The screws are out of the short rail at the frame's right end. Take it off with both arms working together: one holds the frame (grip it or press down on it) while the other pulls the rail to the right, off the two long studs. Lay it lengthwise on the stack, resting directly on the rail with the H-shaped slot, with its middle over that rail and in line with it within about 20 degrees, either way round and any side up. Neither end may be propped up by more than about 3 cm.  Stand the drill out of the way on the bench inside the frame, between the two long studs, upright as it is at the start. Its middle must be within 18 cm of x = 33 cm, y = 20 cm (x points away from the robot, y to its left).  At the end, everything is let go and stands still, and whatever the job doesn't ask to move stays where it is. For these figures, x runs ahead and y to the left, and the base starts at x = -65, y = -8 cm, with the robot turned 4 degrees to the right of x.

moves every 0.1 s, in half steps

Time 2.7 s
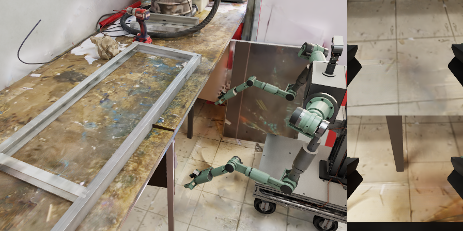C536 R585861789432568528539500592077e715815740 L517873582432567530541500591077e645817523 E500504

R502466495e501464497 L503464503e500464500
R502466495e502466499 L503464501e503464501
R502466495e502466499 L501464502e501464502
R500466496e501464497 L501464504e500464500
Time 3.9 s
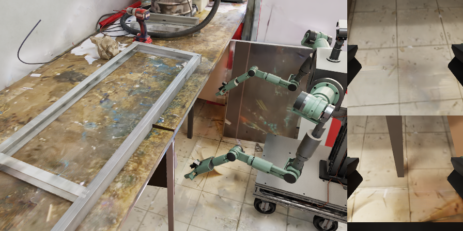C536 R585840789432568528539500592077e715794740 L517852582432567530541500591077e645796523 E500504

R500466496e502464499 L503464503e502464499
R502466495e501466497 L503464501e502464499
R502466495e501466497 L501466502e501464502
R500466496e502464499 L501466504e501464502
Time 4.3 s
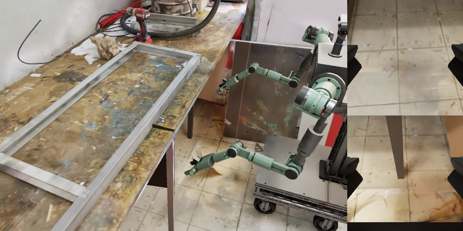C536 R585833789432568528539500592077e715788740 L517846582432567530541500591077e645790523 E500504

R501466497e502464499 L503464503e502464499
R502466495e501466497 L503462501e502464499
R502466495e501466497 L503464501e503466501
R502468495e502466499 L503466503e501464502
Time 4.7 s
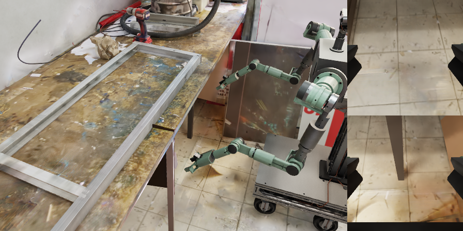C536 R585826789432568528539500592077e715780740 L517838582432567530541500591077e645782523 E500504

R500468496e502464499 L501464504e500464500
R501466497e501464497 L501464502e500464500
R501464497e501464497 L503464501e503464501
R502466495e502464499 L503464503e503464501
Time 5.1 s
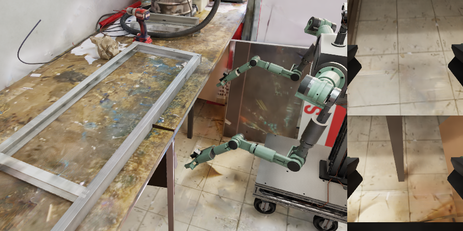C536 R585818789432568528539500592077e715773740 L517831582432567530541500591077e645775523 E500504

R502466495e501466497 L501464504e500464500
R503466497e501466497 L501464504e500464500
R500466496e501464497 L503464501e503464501
R500466496e502464499 L503464501e503464501
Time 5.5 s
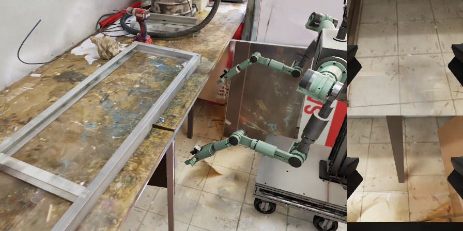C536 R585811789432568528539500592077e715766740 L517823582432567530541500591077e645768523 E500504

R502466495e502466499 L501464504e500464500
R503466497e501466497 L501466504e500464500
R501470497e501466497 L503468501e503466501
R500482496e501480497 L503480501e503480501
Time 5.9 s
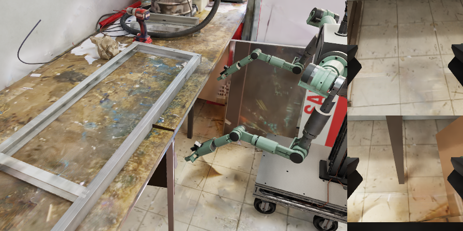C536 R585805789432568528539500592077e715760740 L517817582432567530541500591077e645762523 E500504

R502494495e502494499 L503492503e501494502
R502500495e502500499 L501498504e500500500
R500502496e501500497 Le500500500
R500502496e501500497 Le503500501
R503500497
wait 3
E400644
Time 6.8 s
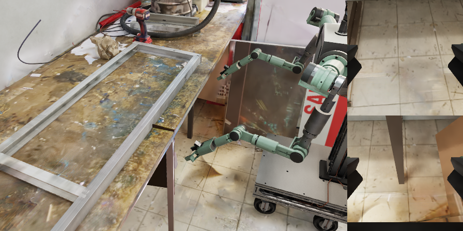C536 R585805789432568528539500592077e715759740 L517817582432567531541499591077e645762523 E498508

E400644
E445599
E488528
hold
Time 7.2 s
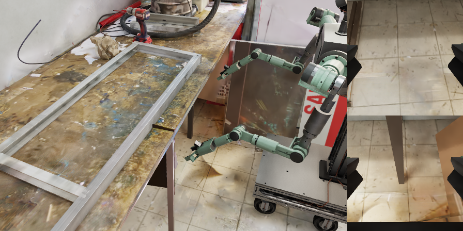C536 R585805789432568528539500592077e716760740 L517817582432567531541499591077e645761523 E480533

hold
R507484478500492503500 L519480491497506497500
R514468455501484507500 L536460481493514493500
R522456432501476510500 L555440472491522490500
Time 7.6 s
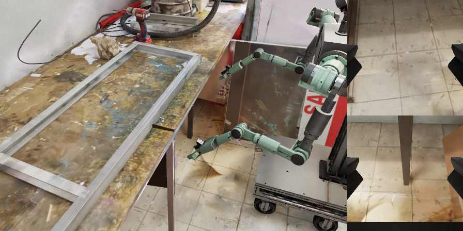C536 R587800782428565522531501595077e721760741 L522811580437570533547500588077e643760516 E480533

R530446417501470513500 L567430461488526487500
R532442413501468513500 L572426460488526484500
R532442413501468513500 L573424462489526485500
R533442414501470513500 L569420463487530488500
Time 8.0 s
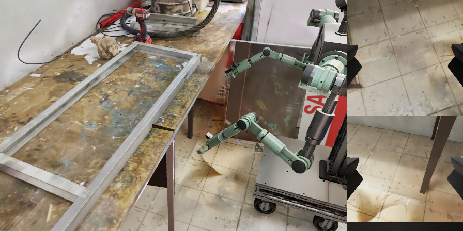C536 R593787763418558504507502600077e736759746 L538795572453580538564501577077e636754498 E480533

R532440415501470513500 L567420464487532488500e438452421
R526436418499472511500 L560412468488534489500
R522432419499472511500 L553406469488536492500
R517428420501474510500 L548404473486538494500
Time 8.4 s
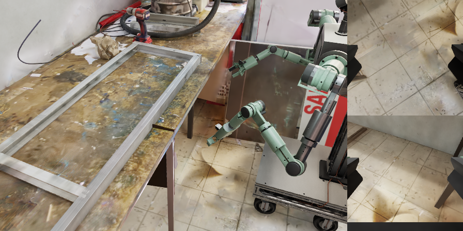C536 R598773745414550486485501599077e743757752 L552777566470587540582502557077e622742484 E480533

R513422421500476508500 L544400477488540495500
R508420425500478508500 L536396481489544497500
R503418428498478510500 L535394485490546498500
R500414431500480508500 L529390487490544498500
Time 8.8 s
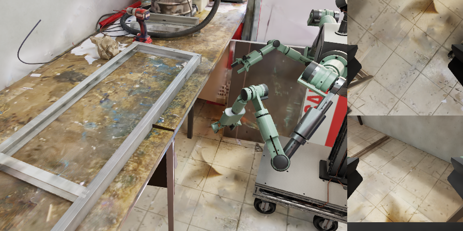C536 R600756728415544472469501595077e740755757 L561754562487591540596502526077e602726478 E480533

R497410433498482507500 L525388489492544500500
R491408436498484507500 L526386490492546500500
R489410440498486507500 L526388490490546501500
R488406438498486507500 L525388489491546502500
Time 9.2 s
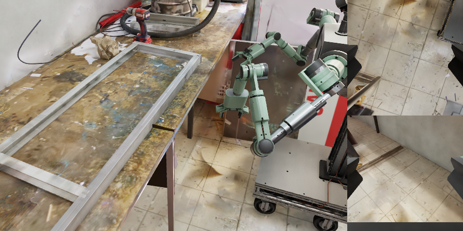C536 R598737715417540461458500591077e725755760 L567731560501593536600502491077e583707480 E480533

R489406437497484505500 L526388490492546500500
R488404438498484507500 L520408493494536500500
R489408440498486507500 L516426497496528501500
R490422450498488507500 L507462496497516500500
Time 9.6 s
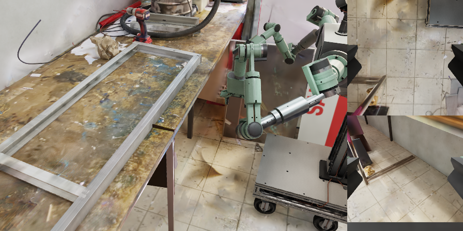C536 R596718702420535452448500586077e705751761 L572715558510595529594500467077e572693486 E480533

R492442461498490504500 L500488500
R495470480
R499490496
hold
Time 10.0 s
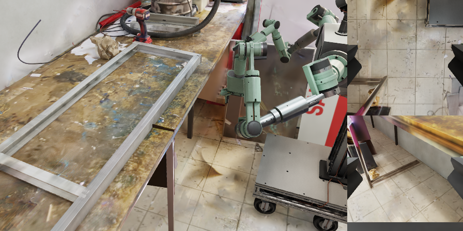C536 R595712698421534449445500584077e697749761 L572714558510595529594500466077e572692486 E480533

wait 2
R500486500e500486500 L500486500e500484500
R500472500e500472500 L500470500e500470500
R500466500e510462496 L499466501e503466500
R500464500e510458496 L500464500e503464500
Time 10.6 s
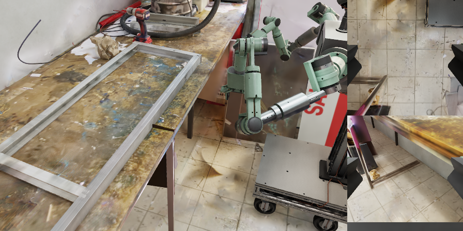C536 R596707698421534448445500584077e697744761 L572708558511595529594500466077e572687486 E480533

R500464500e503460500 L500464500e501464501
R500464500e500464500 L500464500e500464500
R500466500e509462498 L500466500e503466500
R500462500e509458498 L500464500e503464500
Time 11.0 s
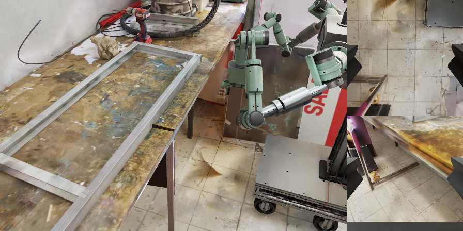C536 R596700698421534449445500584077e697737761 L572702558511595529594500466077e572680486 E480533

R500462500e501462499 L500462500e501464501
R500466500e512460495 L500466500e503466500
R500464500e513458496 L500464500e503464500
R500464500e504460499 L500464500e501464501
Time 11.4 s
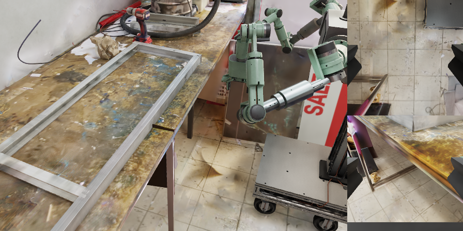C536 R596693698421534448445500584077e697730761 L572695558511595529594500466077e572673486 E480533

R500462500e500462500 L500464500e500464500
R500464500e510462496 L500466500e503466500
R500464500e510458496 L500462500e503464500
R500464500e504462499 L500462500e501464501
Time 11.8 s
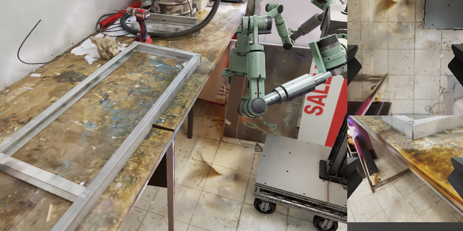C536 R596686698421534448445500584077e697723761 L572687558511595529594500466077e572666486 E480533

R500464500e500462500 L500464500e500464500
R500464500e510462496 L500466500e503466500
R500462500e510458496 L499462501e503464500
R500464500e504460499 L500464500e503464500
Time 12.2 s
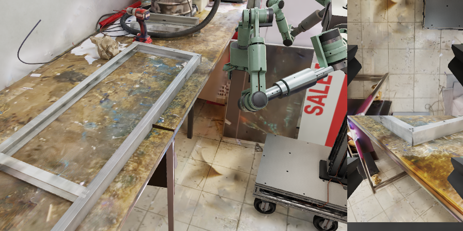C536 R596679698422534448445500584077e696717761 L572681558511595529594500466077e571659486 E480533

R500466500e513462496 L500468500e504468502
R500478500e512472495 L500478500e504478502
R500492500e506488497 L500492500e503492500
Re504496499 Le501500501
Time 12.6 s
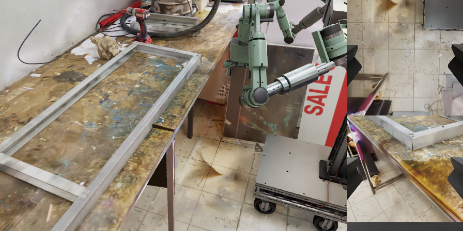C536 R596675698421534448445500584077e697713761 L571677558511595529594500466077e571656486 E480533

Re504496499 Le501500501
Re504496499 Le501498499
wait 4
B503504503
B506508506
B509512508
B511514508
B512515511
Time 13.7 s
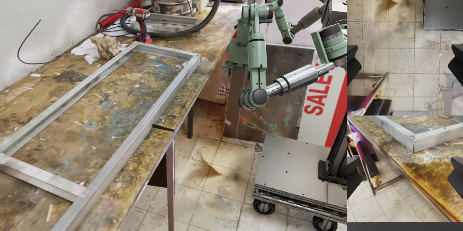C536 R593675696422534448445500583077e694713760 L570677556511595530594500467077e571656484 E480533

B512515511
B512515511
B512516511
B512516512
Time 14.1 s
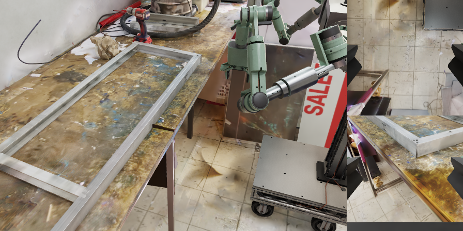C536 R587675690423534446443500582077e686713756 L567677550510595530595500469077e569656478 E480533

B512516512
B512515512
B513515512
B513515511
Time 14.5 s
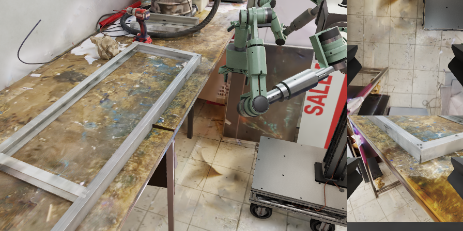C536 R581675684424534444441500581077e679713753 L564677544509595530596500471077e568656472 E480533

B513515511
B512516511
B512516512
B512516512
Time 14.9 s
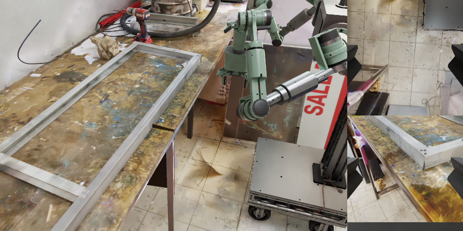C536 R576675679425534443439500579077e672713750 L562677538509595530596500473077e567656466 E480533

B512515512
B512515512
B512515511
B512515511
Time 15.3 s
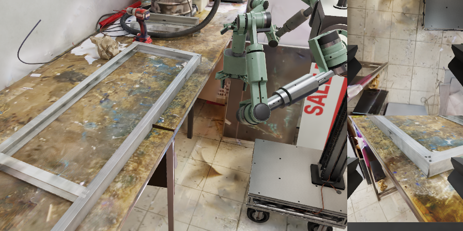C536 R570675673427534441437500578077e665713746 L559677532508595530597500475077e566656460 E480533

B513515511
B513515512
B513515512
B512516512
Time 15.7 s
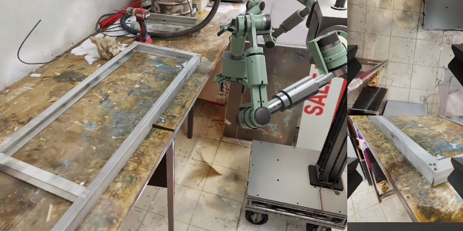C536 R566675669428534440436500577077e659713743 L557677527507595530597500477077e566656456 E480533

B512516512
B512516511
B512515511
B513515511
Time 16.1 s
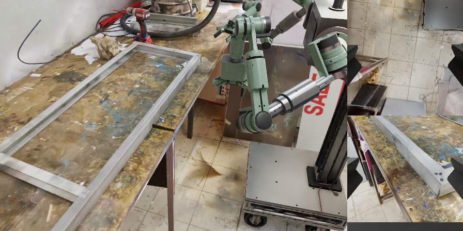C536 R560675662429534438434500575077e651713739 L555677520507595531598500479077e565656449 E480533

B513515512
B513515512
B512515512
B512515512
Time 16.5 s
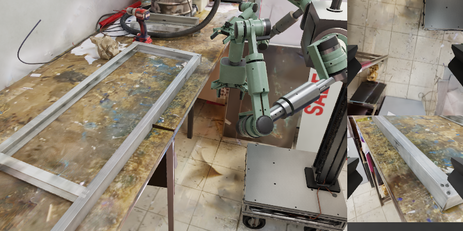C536 R555675656431534437433500574077e645713735 L553677514506595531598500481077e564656443 E480533

B512515512
B512515511
B513515511
B513515511
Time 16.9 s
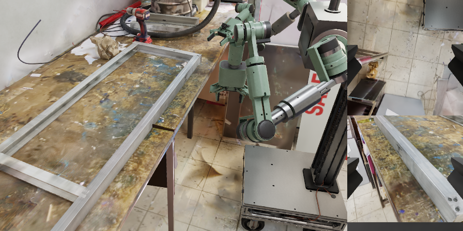C536 R550675650432534435431500572077e638713731 L551677508505595531599500483077e564656438 E480533

B513515511
B512516512
B512516512
B512516512
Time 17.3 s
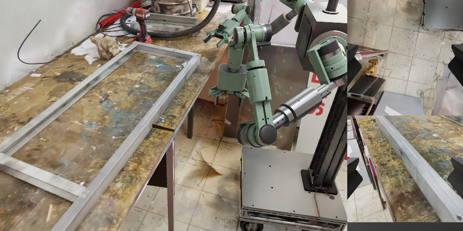C536 R545675644433534434429500571077e632713726 L549677502505595531599500485077e564656432 E480533

B512515512
B510511508
B507507505
B504504503
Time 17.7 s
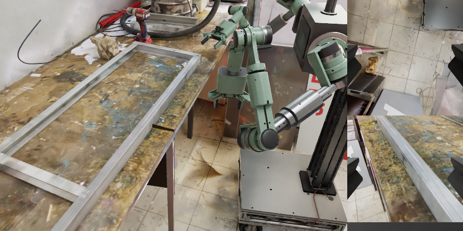C536 R541675639435534433428500570077e626713723 L548677497504595531599500487077e564656427 E480533

hold
hold
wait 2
R480492518501510502500
R460484536500520504500
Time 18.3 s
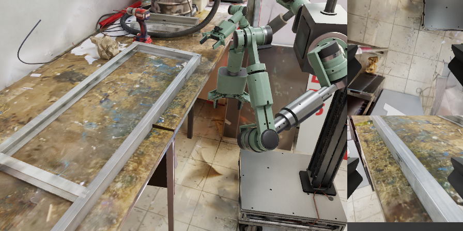C536 R538675641431534436432499573077e626713722 L548677497504595531599500487077e564656427 E480533

R440478557499528507500
R426474569499534507500
R422472574499538507500
R422470574499538507500
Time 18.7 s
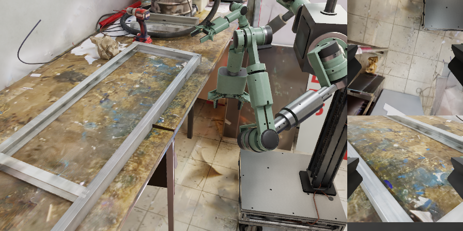C536 R523670656415530456453496588077e623712719 L548677497504595531599500487077e564656427 E480533

R422470574499536507500
R425472574499536507500
R427474578499538507500
R427474578499540507500
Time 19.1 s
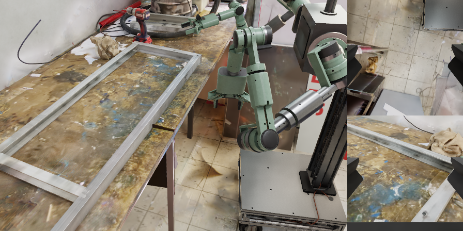C536 R506664674405524482480495598077e617711713 L548677497504595531599500487077e564656427 E480533

R428476579498540508500
R429476581499538510500
R430480583500538509500
R432480584499540507500
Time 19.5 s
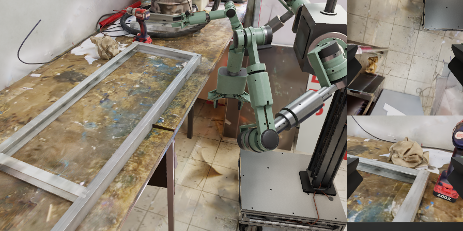C536 R491659692402518511510496599077e611709704 L548677497504595531599500487077e564656427 E480533

R435482585499540507500
R436482586499540507500
R436482586499540507500
R435484585502540508500
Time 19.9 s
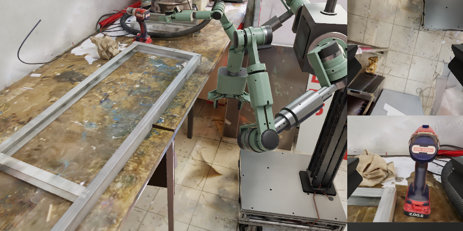C536 R477656711409513540540498592077e603703694 L548677497504595531599500487077e564656427 E480533

R449486568501532506500
R462488551500524504500
R480494525501512502500
R497496506
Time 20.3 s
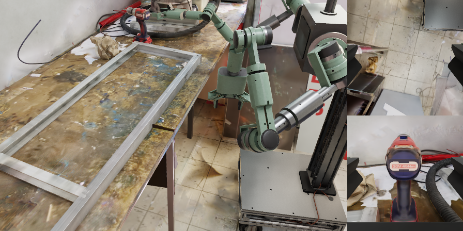C536 R470654719415510552553499585077e597698690 L548677497504595531599500487077e564656427 E480533

hold
hold
R481506511
R460512522498498501500
R450516530
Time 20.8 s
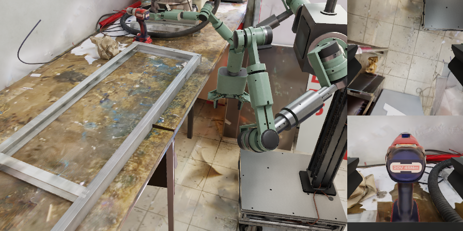C536 R465657721415510552552499586077e595696692 L548677497504595531599500487077e564656427 E480533

R449514531
R449514531
R450512530
R453512531
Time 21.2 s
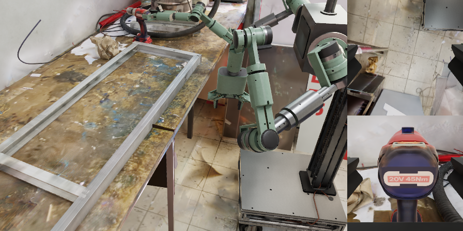C536 R453660728415510551552500586077e591691696 L548677497504595531599500487077e564656427 E480533

R453512531
R457508529
R461510524
R479502512500500500460
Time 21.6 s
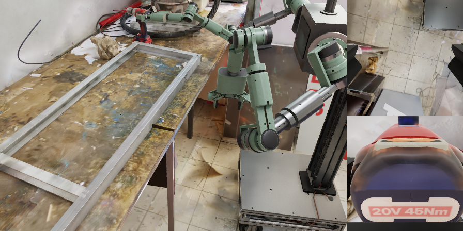C536 R445663733415511551552500586072e587687698 L548677497504595531599500487077e564656427 E480533

R495498503500500500460
R498498501500500500460
R501498502500500500460
R500496500498500501460
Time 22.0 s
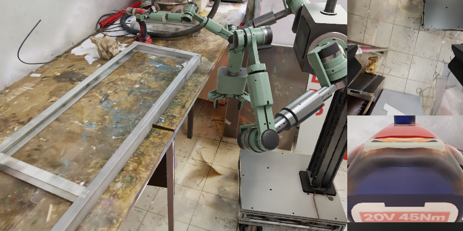C536 R445663734415511552552500585056e587686698 L548677497504595531599500487077e564656427 E480533

R500500500498500501460e501500490
hold
hold
hold
